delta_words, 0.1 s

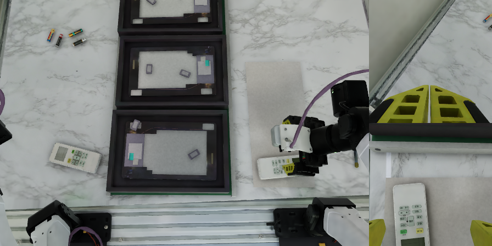R 219 750 171, -51 86 3, 0 -4 100, 77. L -452 652 215, -41 65 64, 84 0 54, 0. Camera 856, -2 95 30, 100 3 0

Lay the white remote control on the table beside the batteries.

R right 14 down 21 near 25 tipnear 2 ccw 6 tipleft 4 open 1 L right 0 tipaway 0
